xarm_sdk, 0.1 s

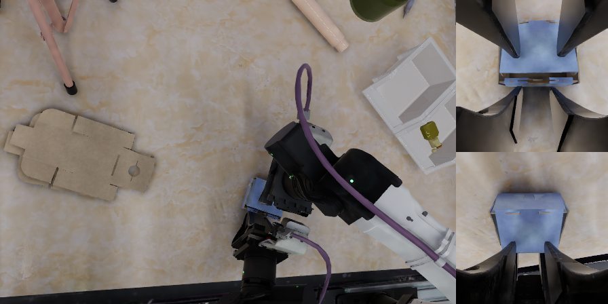R 248 -45 60, -1 -1 -100, -34 -94 1, 35. L 205 -25 23, 81 -28 -51, -33 -94 -1, 34. Camera 302 199 703, 5 -24 -97, -1 -97 24
right.set_servo_cartesian([247.7, -44.7, 60.2, 179.3, 0.6, -19.6])
right.set_gripper_position(324)
left.set_servo_cartesian([204.5, -25.2, 22.9, -178.8, -59.2, -20.6])
left.set_gripper_position(321)

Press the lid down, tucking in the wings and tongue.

right.set_servo_cartesian([246.0, -44.5, 53.7, 179.3, 0.7, -19.2])
right.set_gripper_position(315)
left.set_servo_cartesian([204.5, -25.2, 22.9, -178.9, -59.3, -20.5])
left.set_gripper_position(313)
